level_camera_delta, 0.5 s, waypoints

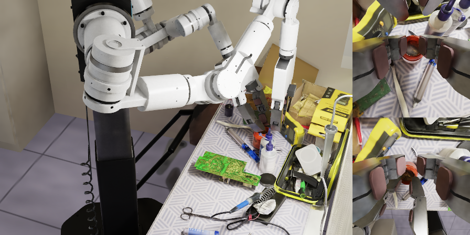R 354 1199 1569, 1 100 1, -39 1 -92, 31. L 311 1229 1603, 45 82 -35, -61 0 -79, 35. Base. Camera 1310, 0 60 80, 100 0 0

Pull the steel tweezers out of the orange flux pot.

R507497489500456500502 L500500500500500499500 B500500500
